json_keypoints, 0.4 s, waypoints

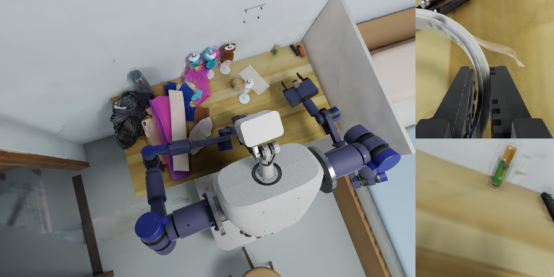R 452 -430 121, 93 0 -36, 10 -95 29, 82. L 275 -154 60, -3 -66 -75, -100 5 0, 7. Camera 96 179 1359, 16 -6 -98, -35 -94 0
{"right": {"points": [340.1, -429.3, 163.7, 446.9, -381.3, 106.4, 457.5, -478.5, 135.4]}, "left": {"points": [278.9, -74.7, 149.7, 261.7, -153.4, 59.8, 288.2, -154.7, 59.8]}}

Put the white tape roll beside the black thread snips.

{"right": {"points": [340.0, -429.3, 163.5, 446.9, -381.3, 106.4, 457.4, -478.5, 135.4]}, "left": {"points": [311.5, -186.8, 147.7, 324.7, -266.0, 58.0, 343.9, -260.3, 58.1]}}
